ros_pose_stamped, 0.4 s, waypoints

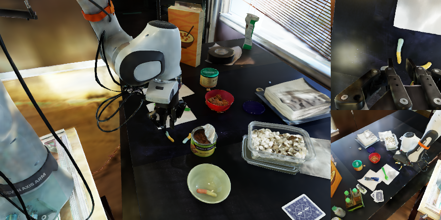R 400 9 65, 1 1 -100, 100 -4 1, 28. Camera 148 -411 553, 39 66 -64, 85 -53 -3
pose: {position: {x: 0.3998, y: 0.0094, z: 0.0653}, orientation: {x: -0.721, y: -0.693, z: -0.007, w: 0.002}}
gripper: {position: 0.0277}

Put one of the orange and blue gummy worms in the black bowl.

pose: {position: {x: 0.4016, y: 0.0141, z: 0.0574}, orientation: {x: -0.728, y: -0.685, z: -0.003, w: 0.002}}
gripper: {position: 0.0282}
